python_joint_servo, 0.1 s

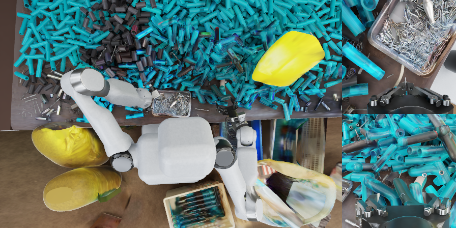R joints -125 68 69 135 29 -27 -26, 289 -328 136, 77 21 -61, 26 -97 -2, 88. L joints 116 71 -56 -129 -121 27 -16, 270 139 80, -1 0 -100, -88 -47 1, 2. Camera 59 11 1407, 12 -1 -99, -5 -100 1
right.servo_j([-2.174, 1.181, 1.202, 2.354, 0.514, -0.465, -0.447])
right.gripper.move(0.088)
left.servo_j([2.032, 1.236, -0.971, -2.248, -2.116, 0.471, -0.276])
left.gripper.move(0.002)

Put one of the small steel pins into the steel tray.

left.servo_j([2.101, 1.395, -1.095, -2.132, -2.212, 0.493, -0.289])
left.gripper.move(0.000)
